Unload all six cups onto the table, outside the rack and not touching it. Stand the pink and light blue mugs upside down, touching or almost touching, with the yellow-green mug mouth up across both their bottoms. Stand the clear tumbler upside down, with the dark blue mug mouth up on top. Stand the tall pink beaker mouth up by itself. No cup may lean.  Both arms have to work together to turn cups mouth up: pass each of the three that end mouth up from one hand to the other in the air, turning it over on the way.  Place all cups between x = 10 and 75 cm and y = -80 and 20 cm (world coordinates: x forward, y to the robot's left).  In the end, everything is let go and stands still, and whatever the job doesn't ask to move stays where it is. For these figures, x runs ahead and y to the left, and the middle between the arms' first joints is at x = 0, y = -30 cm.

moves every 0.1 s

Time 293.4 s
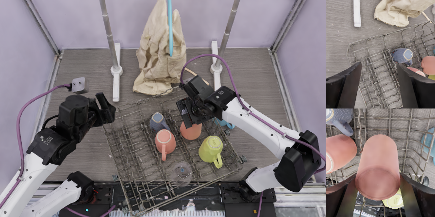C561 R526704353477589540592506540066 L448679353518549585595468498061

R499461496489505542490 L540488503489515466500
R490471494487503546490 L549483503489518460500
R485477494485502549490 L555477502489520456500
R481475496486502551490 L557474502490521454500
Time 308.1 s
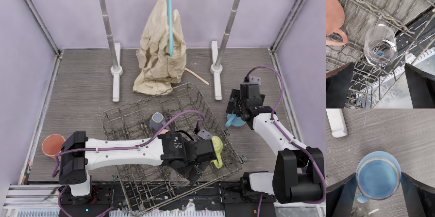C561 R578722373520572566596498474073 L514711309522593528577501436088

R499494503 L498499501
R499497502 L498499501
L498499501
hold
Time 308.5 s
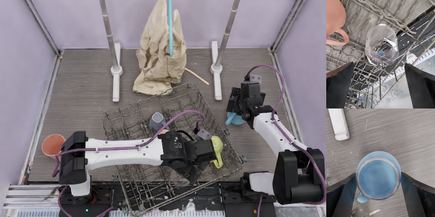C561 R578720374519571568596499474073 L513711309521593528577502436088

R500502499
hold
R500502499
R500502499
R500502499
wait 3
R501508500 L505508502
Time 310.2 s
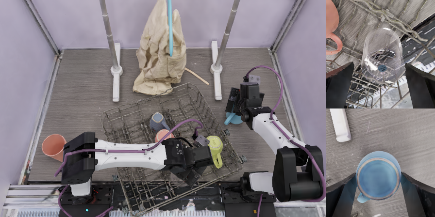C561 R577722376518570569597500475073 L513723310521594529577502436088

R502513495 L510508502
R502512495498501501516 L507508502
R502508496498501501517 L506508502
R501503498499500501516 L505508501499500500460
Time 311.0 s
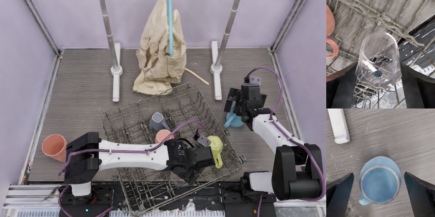C561 R578723376518569570597501474088 L515725310522593528577502436072

R499506494496500500500 L502502500500500500460
R498477498500501500500 L504473503501499497490
R497448503503502500500 L507445505503497494490
R482430499503500500500 L492428509503494494490
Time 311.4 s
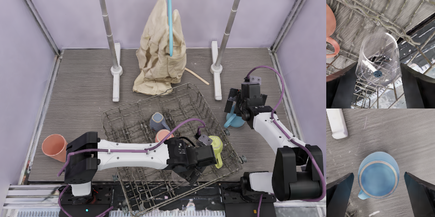C561 R578719375518572567597500474088 L517720310523593529577501436072

R467420494504497500500 L474420513504491494490
R446446477497494499500 L438433519505486497490
R437475464490494498500 L413442525506481498490
R433497458485494497500 L402451529507479498490
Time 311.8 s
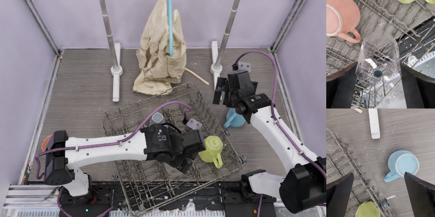C561 R558701372508570570599502486088 L504702316526590535583498444072

R435503458485496496500 L398460529506478499490
R437501461487497495500 L401469529506478500490
R438498463488498495500 L403475529505479501490
R439495463490497495500 L403482530504481502490
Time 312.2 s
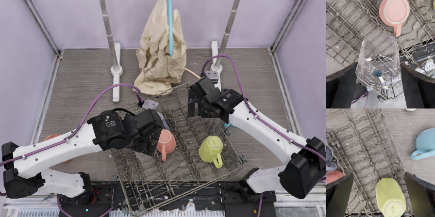C561 R533702360502580559600498500088 L476692327520587545594497465072

R440494464490498496500 L404487531502483503490
R441494462490497495500 L407494533500486504490
R441493462490497495500 L412501531497490504490
R440493462490496494500 L421509533495495504490
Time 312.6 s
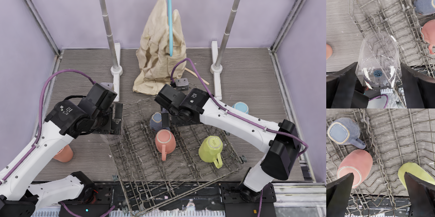C561 R513702351499586551600496508088 L449689339506586550599499489072

R441494461490495494500 L429514535494499502490
R461511470492497495500 L437517542494502500490
R481527477493499495500 L441520549495503499490
R501525487495501495500 L443522553496503498490
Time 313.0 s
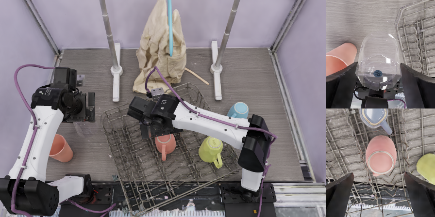C561 R496705341500590544598493516088 L421698352495593537600503505072

R504515495498502497500 L443519556498503497490
R500506499 L454530550502503497490
R501503500 L465542545505503498490
R502503499 L484550528506505498490
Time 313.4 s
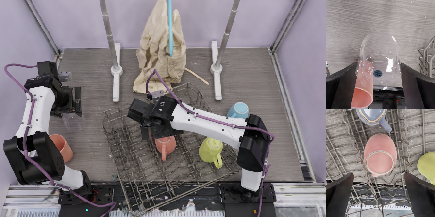C561 R496707341501591543599492515088 L404713365495595530600502509072

R503503499 L496552516506505498490
R503502499 L503531512507505498490
L502510513508503499490
L500494516509502499490
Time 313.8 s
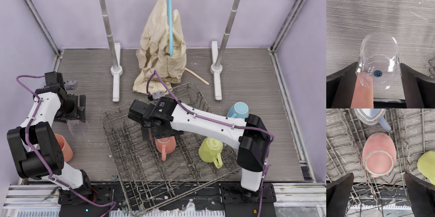C561 R496708340502591542599492514088 L404725366497595530600502505072

L501492513507501499490
L503493507505501498490
L503493504504501498490
L503494503503501498490
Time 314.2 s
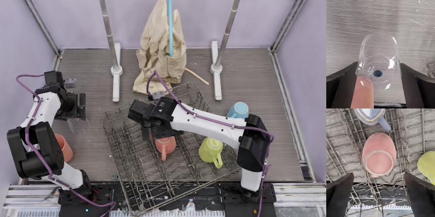C561 R496708340502591542599492514088 L404725368497594534600501505072

L502494502
L501494501
L500494501
L499494501
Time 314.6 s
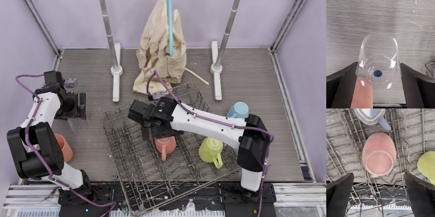C561 R496708340502591542599492514088 L405724368499594535600500504072

L499495501
L499497501
hold
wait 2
R500510501 L500507497
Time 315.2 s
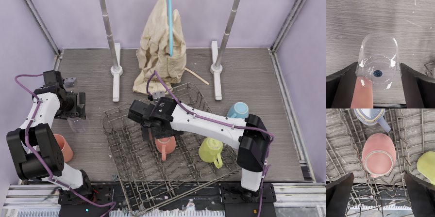C561 R496708340502590543599491514088 L405723368499593536600500504072

R500521502499500501500 L501515494
R499529503 L501520494
R496530505500500503500 L502522493
R492525507501500505500 L501516496
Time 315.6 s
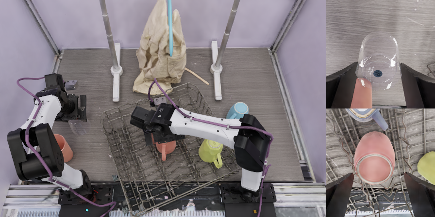C561 R499717339505591541598488514088 L405727367499594535600500504072

R491524508501500506500 L500511499
R491515507501500505500 L500509499
R491507507500500505500 L501509497
R492501507500500504500 L501509496
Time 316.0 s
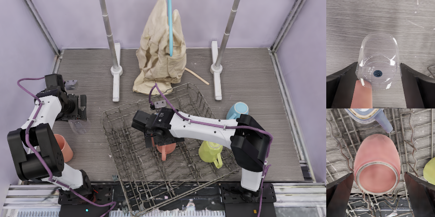C561 R498722340503591542598490514088 L405727368498593537600500504072

R494500506500500503500 L501509495
R496500505 L501508495498500500518
R496501505 L501505498499500500518
R497501504499499502460 L500504498499500500517
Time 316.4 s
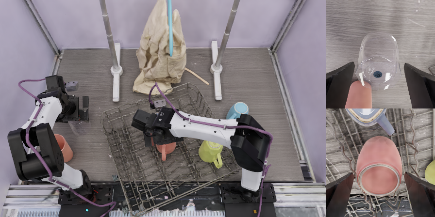C561 R497722341502590543599491514082 L405728367498593536600500504087

R497502502499499501460 L501503498
R497502500499499501460 L500475502501499501500
R497502499499499501460 L500448506503499503500
R497502499499499501460 L512427503504500502500
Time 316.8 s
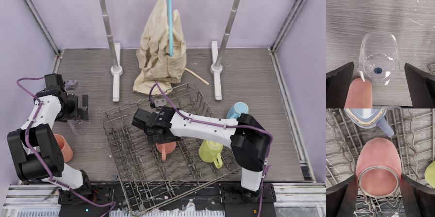C561 R497722341502590543599492514065 L405723368498593537600501504088

R497502499499499501460 L523415498505501502500
R498475500500499503490 L550438482503503500500
R499449502501499505490 L569466470500503498500
R510430502501500505490 L580489464498503497500
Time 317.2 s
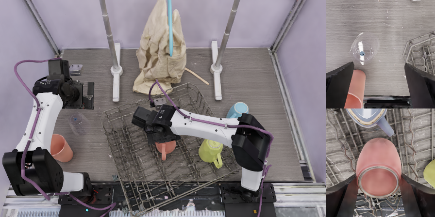C561 R496718341501591542599493515065 L420703368501588547600502495088

R521418503502501505490 L581499465498501497500
R551426504503502503490 L577501469499499498500
R576437506503504502490 L574499473500498499500
R591450506502504500490 L572498476501497499500
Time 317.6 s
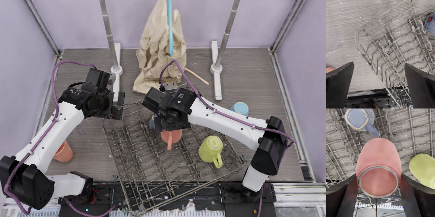C561 R508699345496590544599499511066 L448702358509588547598499483088

R597461505501504498490 L571497478502496499500
R593472504500502497490 L571495481503495500500
R589479504499501497490 L574493485505495500500
R587486505 L574492487506496500500
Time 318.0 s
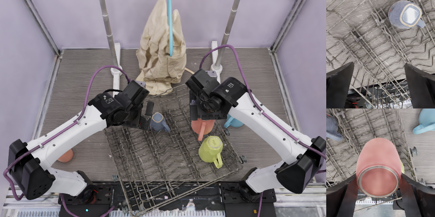C561 R537691349501590544600498502066 L474702349513587547597499475088

R585489506498498498490 L574492487506496500500
R583496507498497499490 L573492488507496500500
R580501508497496499490 L573492487507497500500
R577507510497494500490 L573493487507498501500
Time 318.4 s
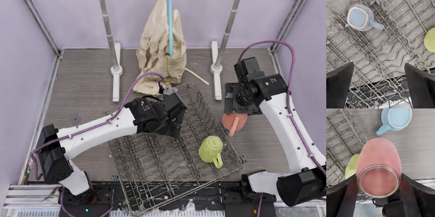C561 R566691352505592539600497493066 L500702343517585550595499470088

R574508514498493501490 L572493487507499502500
R569516518499492501490 L573493487507500502500
R565526521499492501490 L571495486507500503500
R544548519500491502490 L569496485507501503500
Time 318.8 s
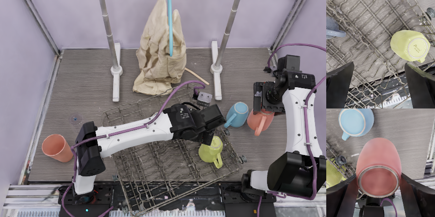C561 R591698355506594533599498489066 L527700337522582552593498464088

R525565516502491502490 L568497485508501504500
R507566512504492501490 L546512490506500505500
R498557514506493501490 L523528494505499507500
R500529519509496500490 L496528499503497509500
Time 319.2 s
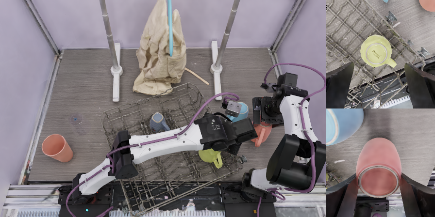C561 R595720353501596527600500495065 L545704331524581554591500459088

R501508521510497499490 L492515503503496506500
R501495519509498499490 L496505506504496502500
R499493514507499500490 L496504506504496502500
R497494509505499501490 L496504505504496502500
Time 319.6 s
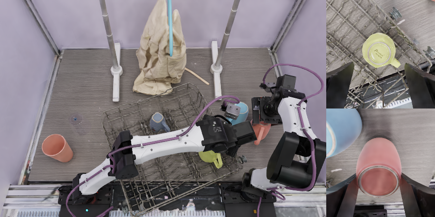C561 R596722356503595532600499496065 L544706332522581554591502459088

R496494507504499501490 L497502505504496502500
R497495505503499501490 L497502504503497501500
R498495504 L498502503502498502500
R499495503 L498502501
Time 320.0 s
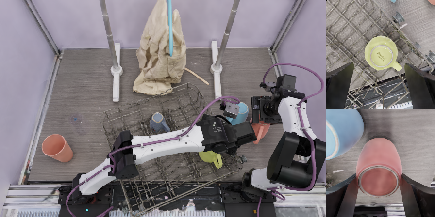C561 R595722357501594533600500497065 L544706333520580557593504462088

R499496503 L498502500
R500496502
R500496502 L500497500
R500496502 L501496500
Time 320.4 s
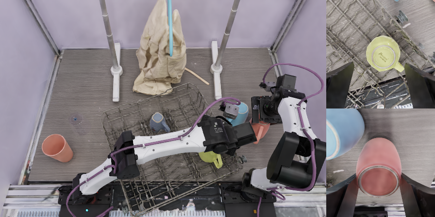C561 R595722357501594533600500497065 L543707333518580557593506463088

R500496502 L501496499
R500496502
R500497502
R500498501
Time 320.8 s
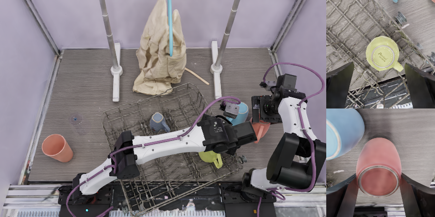C561 R595721358501594534600500497065 L543706333519580557593505463088

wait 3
R495505500501500500490 L504511502499503500500
R490510501502500499490 L508521504498506500500
R489512503 L508531503498506500500
R490516501 L508534502498505499500
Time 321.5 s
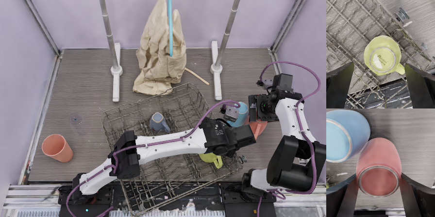C561 R592721360501592538600499500065 L543714333517581556591508460088

R497515498498503500490 L508530502499504497500
R500514497498503500490 L508525503499503495500
R501513497498503500490 L509511503499502494500
R501513496498502500490 L509499503500502493500
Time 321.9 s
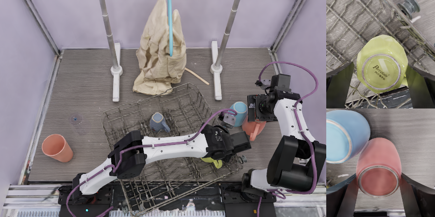C561 R592721360502592539600499499065 L543725333516582555591509459088

R500513496498502500490 L509489503500502493500
R500513495497502500490 L506490502500502495500
R500510496497502500524 L504489501499502496500
R501506497498501500524 L502490501499502496500
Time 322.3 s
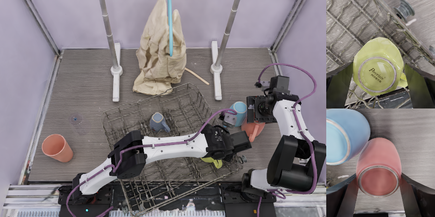C561 R592723360502592539600499498076 L545725333519581555591507459088

R502504498498501500523 L502490501499501496460
R501505496 L501491501500501497460
R501506494496501500500 L502491501500500497460
R500505494496500500500 L503492500501500498460
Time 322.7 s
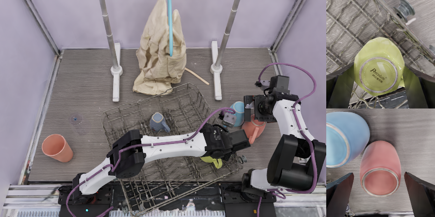C561 R592723360502592539600499497088 L544725334520582554590506458078

R500504494 L503491500501500497460
R499502495 L503491501
R499502495 L502474501500499496490
R499502496 L502456501500498496490
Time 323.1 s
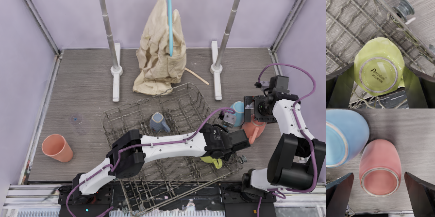C561 R592724360502593538600499497088 L544724333520582553590506457078

R498478501501499501500 L489441507498495485490
R497455505503499502500 L476432514497493474490
R481437506503500511471 L457441521494490463490
R467426506504501519471 L454445527493487455490
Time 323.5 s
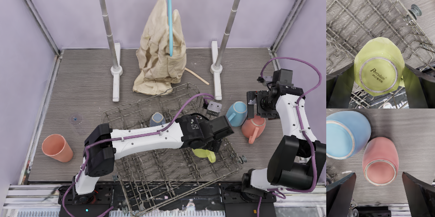C561 R591714361500593538600502497070 L531708336531580551592488463078

R443437497501501532479 L465449530493487446490
R425450488498501541500 L475453528493489443490
R414459484496501548500 L476458525493491443490
R411459486496502550500 L475457523493492441490
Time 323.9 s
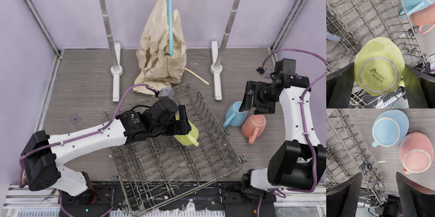C561 R574702360471589536594533493059 L510701345554566552583447481077

R411453490497503551500 L470455522494493440490
R412448493499503552500 L464453521495494438490
R412448493499503552500 L459451519496495438490
R414449493499503553500 L455450516498496438490
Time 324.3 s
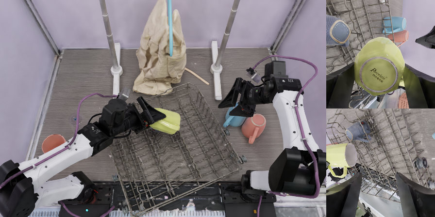C561 R550693357438571535571569486059 L489699353569541560550413501077

R415448496500504552500 L461450511500500444490
R418444500501504553500 L466449507502503449490
R420439503503504552500 L487450500506507463490
R423434506504505553500 L502455495508510475490
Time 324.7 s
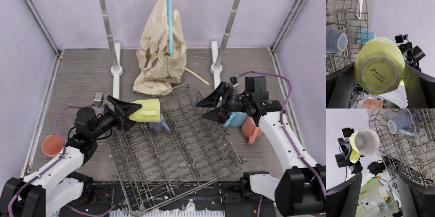C561 R528688355418543537536590477059 L475694358572515568512401509077

R429440508506504543500 L511462492509511485490
R431447505506503535500 L512473493507510490490
R449453504508503526500 L509482496505507493490
R472459508508504518500 L508486498503505494490
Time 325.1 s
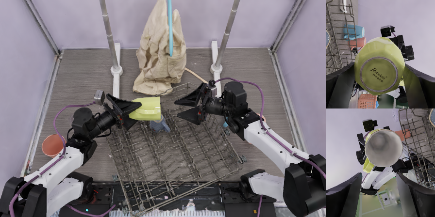C561 R508682354409521535513596475059 L476688356577506563504400505077

R495467513508506512500 L506488500503504496490
R503475512508506508500 L505489500504502497490
R502482507507504505500 L503488501504501498490
R502486505506502504500 L501489501504500499490
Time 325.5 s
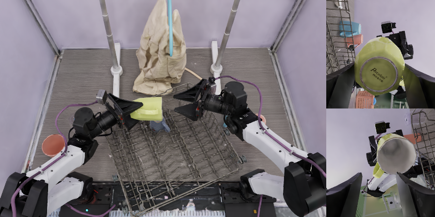C561 R507677356409514540505597478059 L478687356579504561502400504077

R502489503505501503500 L500492502503499499490
R502492501504501502500 L499495503
R501496499 L499495503
R500498498 L499497503
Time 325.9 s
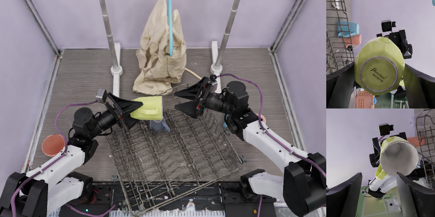C561 R508675357410511541503598481059 L478686356579502561501400502077

R500499498 L499498502
R500499498
R500499498
hold
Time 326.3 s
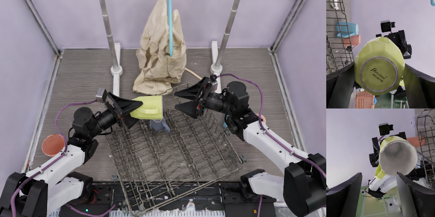C561 R508674357410510542503598482059 L478685356579501561501400502077

hold
hold
R500502500
R500502500
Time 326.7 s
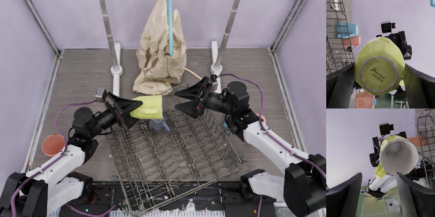C561 R508674357410510542503598482059 L478685356579501561501400502077

R500502500
R486500500501499499500
R473498501
R461497502503499499500
R455493505504499499500
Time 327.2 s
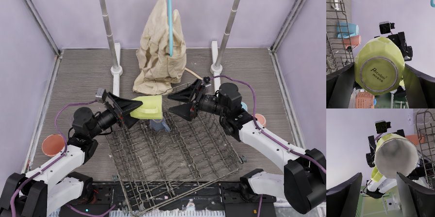C561 R501676355409513539505598480059 L478685356579502561501400502077

R461491509506502500500
R466490510507503501500
R479490510507503502500
R487489509506502502500
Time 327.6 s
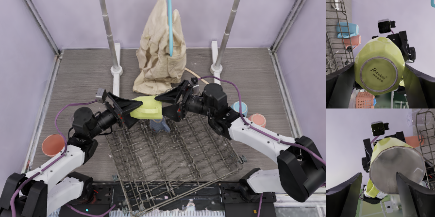C561 R492678356409515539507598480059 L478685356579502561501400502077

R494486509506502503500
R495484506506501503500
R495485505506500503500
R495486504506500502500
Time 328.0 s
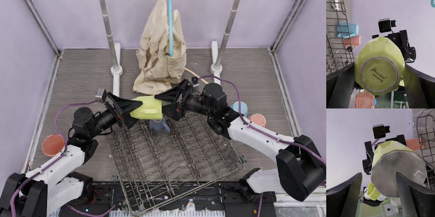C561 R491677357410514541506598482059 L478685356579502561501400502077

R495488503505499502460
R495492502503499501460
R497498500501499500460
R498501499500500500478
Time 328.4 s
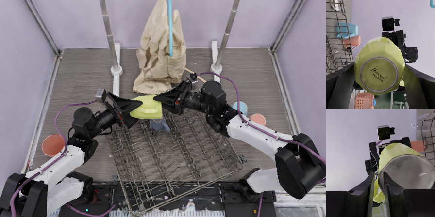C561 R490675358410511542505599485016 L478685356579502562500400502077

R499499498500500500483
R499498498500500501492 L501504500
R500499498499500501492 L501504500
R500499498498500501492 L501504500
R500499498 L501504500
R500499498 L501503500
R500499498 L501504500
R500499498 L501503500
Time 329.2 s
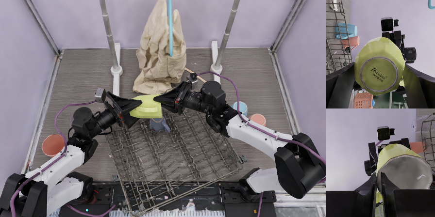C561 R490675359410511542506599487008 L478684357578501562499400502077

R500499498 L501503500
R500499498 L501503499
R500499497 L501503499
R500499497 L500503499
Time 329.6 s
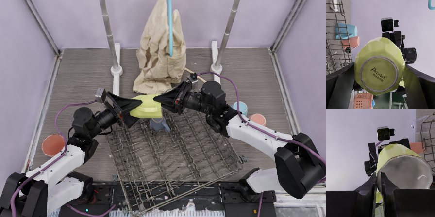C561 R490675359410511543506599487008 L478685357578501562499400503077

R500499497 L500503499500501502514
R500499498 L500502498500501502513
R520498498498500497492 L484504498499501502512
R541496500500501493494 L469506499495500500500
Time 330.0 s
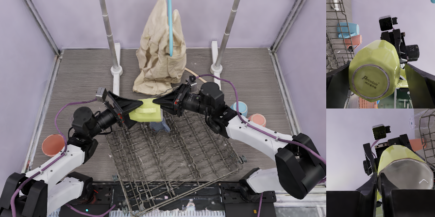C561 R491676357410515541507598480006 L477685356580501560503400498088

R561497504499505481494 L448505491494499498500
R572503507497508470494 L437505482494500497500
R571511505493509461494 L445510470492503497500
R570516502490507456494 L457515465489506497500
